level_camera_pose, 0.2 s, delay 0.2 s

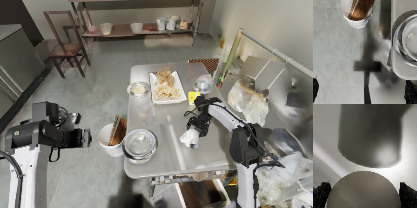R 208 746 479, -23 97 -4, 84 18 -51, 71. L -325 523 306, -2 89 46, 100 -2 7, 94. Camera 838, -1 72 69, 100 2 0
R552687370477597496584518449071 L419631326498589546600498507094

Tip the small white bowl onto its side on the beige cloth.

R554691362471590468576502435064
